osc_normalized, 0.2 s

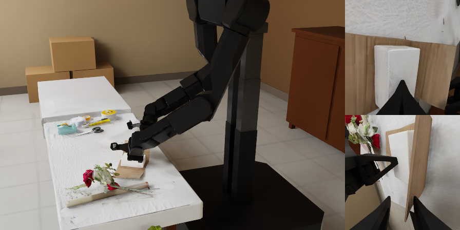R 394 -150 80, 35 72 -60, -27 -53 -80, 34. L 462 -97 49, -2 -70 -72, -26 -69 68, 0. Base. Camera 760 1400 795, -28 -90 -34, -95 30 0

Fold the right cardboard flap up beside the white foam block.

[0.000, 0.029, 0.001, 0.002, 0.005, 0.003, 0.34, 0.000, 0.000, 0.000, 0.000, 0.000, 0.000, 1.00, 0.000, 0.000, 0.000]
